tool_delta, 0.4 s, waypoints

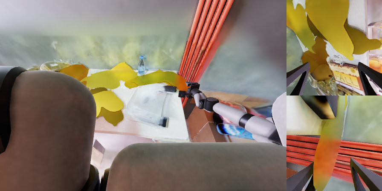R 313 500 562, -21 25 95, -7 -97 24, 55. L -472 343 271, 18 81 56, -29 59 -76, 88. Base. Camera 537, -1 73 68, 100 1 0

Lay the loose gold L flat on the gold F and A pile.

R512487498503503501501 L495513493498505505502 B500500500
